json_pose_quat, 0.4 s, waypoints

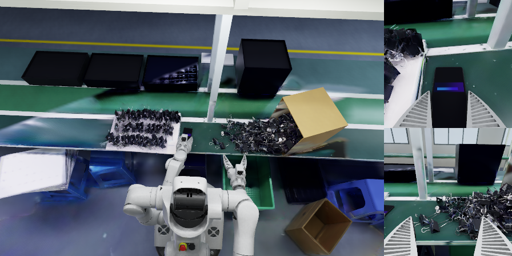R 332 -266 169, 93 -1 -38, -1 -100 2, 119. L 519 45 21, 76 -8 -64, -11 -99 -1, 63. Camera -164 -5 1422, 48 1 -88, 4 -100 1
{"right": {"position": [0.332, -0.266, 0.169], "rotation": [0.009, 0.830, 0.001, 0.558], "gripper": 0.119}, "left": {"position": [0.519, 0.045, 0.021], "rotation": [0.020, 0.904, -0.051, 0.423], "gripper": 0.063}}

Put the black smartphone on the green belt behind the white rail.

{"left": {"position": [0.527, 0.033, 0.053], "rotation": [0.021, 0.905, -0.051, 0.423], "gripper": 0.022}}
